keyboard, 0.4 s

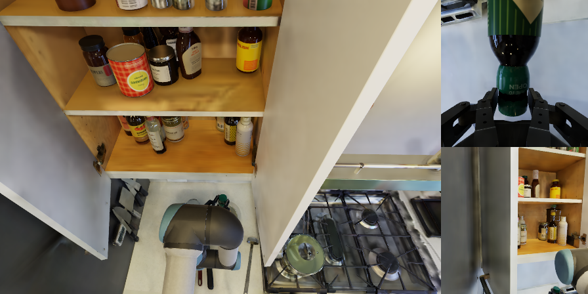R -1 1033 510, 42 10 90, -90 0 43, 40. Camera 1305, -1 78 63, 100 1 0

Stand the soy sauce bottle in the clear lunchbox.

> d1 f71 w1 x40
